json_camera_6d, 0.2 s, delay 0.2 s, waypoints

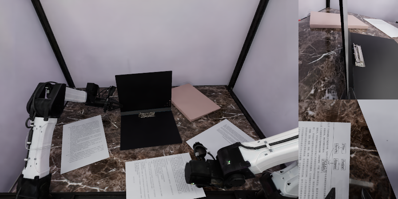R 200 290 603, -5 38 92, 99 -13 11, 35. L -167 35 895, 97 15 21, 12 47 -88, 1. Camera 657, -2 -77 -64
{"right": {"position": [0.200, 0.290, 0.603], "rotation": [-0.163, -0.916, 0.366, 0.985, -0.133, 0.106], "gripper": 0.035}, "left": {"position": [-0.167, 0.035, 0.895], "rotation": [0.226, -0.871, -0.437, 0.118, 0.469, -0.875], "gripper": 0.001}}

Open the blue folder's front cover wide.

{"right": {"position": [0.178, 0.225, 0.626], "rotation": [-0.167, -0.863, 0.476, 0.979, -0.089, 0.183], "gripper": 0.021}, "left": {"position": [-0.176, 0.029, 0.891], "rotation": [0.264, -0.769, -0.583, 0.174, 0.632, -0.755], "gripper": 0.000}}
